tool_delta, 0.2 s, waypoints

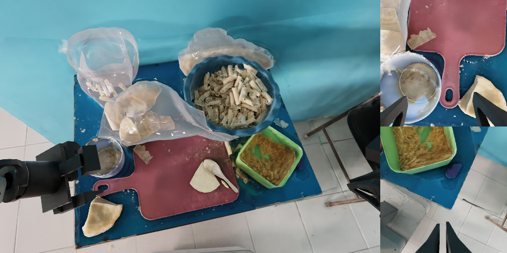R 331 438 73, -23 92 32, 81 0 59, 7. L -187 477 98, 45 86 23, 31 9 -95, 71. Camera 581, 3 91 40, 100 -3 0

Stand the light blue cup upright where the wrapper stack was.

R500500500500500500501 L499499516500500500458
